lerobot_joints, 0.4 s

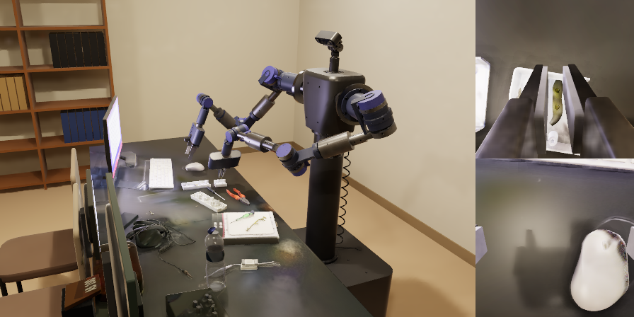R joints 117 -60 -77 -103 24 113 12, 529 -477 111, 37 -3 -93, -8 -100 0, 90. L joints 27 115 -23 -39 -59 57 19, 409 -278 52, -1 -54 -84, -100 2 0, 9. Camera 1028 1676 890, -32 -88 -34, -94 34 0
{"right_j1.pos": 116.5, "right_j2.pos": -60.2, "right_j3.pos": -77.0, "right_j4.pos": -103.1, "right_j5.pos": 24.0, "right_j6.pos": 112.8, "right_j7.pos": 12.0, "right_grip.pos": 100, "left_j1.pos": 27.4, "left_j2.pos": 115.4, "left_j3.pos": -23.0, "left_j4.pos": -39.3, "left_j5.pos": -58.8, "left_j6.pos": 57.2, "left_j7.pos": 19.4, "left_grip.pos": 10}

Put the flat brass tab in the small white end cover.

{"right_j1.pos": 116.3, "right_j2.pos": -60.1, "right_j3.pos": -76.7, "right_j4.pos": -103.1, "right_j5.pos": 24.2, "right_j6.pos": 112.3, "right_j7.pos": 11.8, "right_grip.pos": 100, "left_j1.pos": 25.9, "left_j2.pos": 114.0, "left_j3.pos": -17.6, "left_j4.pos": -39.5, "left_j5.pos": -64.5, "left_j6.pos": 54.6, "left_j7.pos": 18.8, "left_grip.pos": 6}
